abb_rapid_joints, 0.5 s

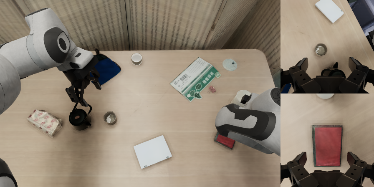R joints -47 -4 28 -163 6 160 -41, 338 -373 68, 0 0 -100, -47 -88 0, 85. L joints 2 1 0 -129 -17 106 76, 422 197 203, -37 -30 -88, -89 39 24, 85. Camera 121 -3 880, 42 2 -91, 2 -100 -2
T_ROB_R: MoveAbsJ [-46.7,-3.9,28.1,-163.3,5.8,159.5,-41.0], vmax, fine, tool0;
T_ROB_R: g_MoveTo 85.0;
T_ROB_L: MoveAbsJ [1.7,1.3,0.2,-128.9,-17.4,106.2,76.1], vmax, fine, tool0;
T_ROB_L: g_MoveTo 84.6;

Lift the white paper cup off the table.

T_ROB_R: MoveAbsJ [-46.7,-4.5,28.1,-163.3,6.0,159.2,-41.3], vmax, fine, tool0;
T_ROB_L: g_MoveTo 85.0;
